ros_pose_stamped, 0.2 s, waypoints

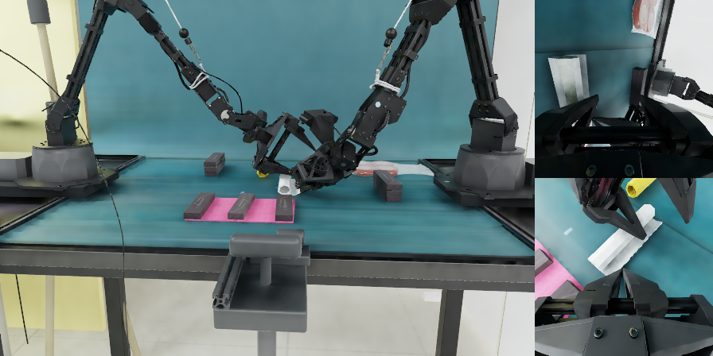R 15 -77 14, 58 51 -64, 66 -75 1, 0. L 85 -74 63, 13 -84 -52, 8 -51 85, 65. Camera -936 -62 265, 97 7 -23, 7 -100 0
right_pose: {position: {x: 0.0145, y: -0.0770, z: 0.0135}, orientation: {x: -0.845, y: -0.323, z: -0.399, w: 0.148}}
right_gripper: {position: 0.0000}
left_pose: {position: {x: 0.0849, y: -0.0737, z: 0.0626}, orientation: {x: 0.870, y: 0.067, z: 0.037, w: 0.488}}
left_gripper: {position: 0.0654}

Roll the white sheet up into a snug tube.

right_pose: {position: {x: 0.0171, y: -0.0777, z: 0.0075}, orientation: {x: -0.851, y: -0.315, z: -0.397, w: 0.141}}
left_pose: {position: {x: 0.0831, y: -0.0889, z: 0.0584}, orientation: {x: 0.872, y: 0.060, z: 0.037, w: 0.485}}
left_gripper: {position: 0.0675}
